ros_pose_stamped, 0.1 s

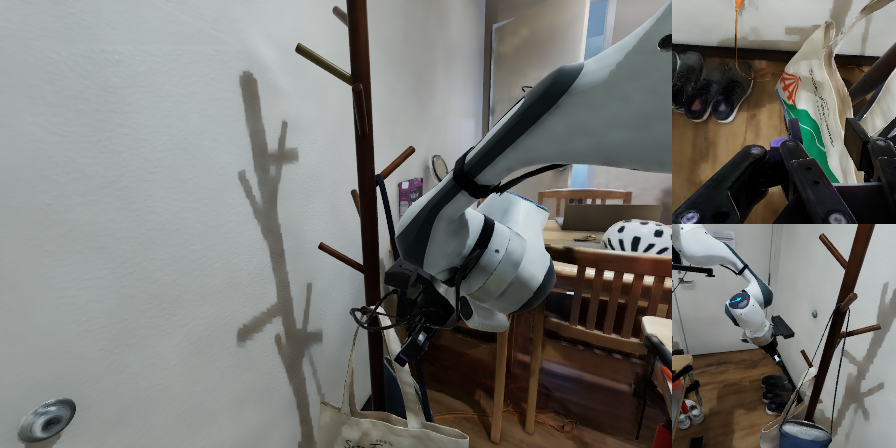R 511 137 118, 50 11 -86, 15 -99 -4, 37. Camera 297 562 502, 62 -75 -24, -78 -62 -10
pose: {position: {x: 0.5114, y: 0.1370, z: 0.1177}, orientation: {x: -0.963, y: -0.065, z: -0.260, w: 0.040}}
gripper: {position: 0.0367}

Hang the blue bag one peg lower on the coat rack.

pose: {position: {x: 0.5075, y: 0.0942, z: 0.1345}, orientation: {x: -0.954, y: -0.002, z: -0.299, w: 0.008}}
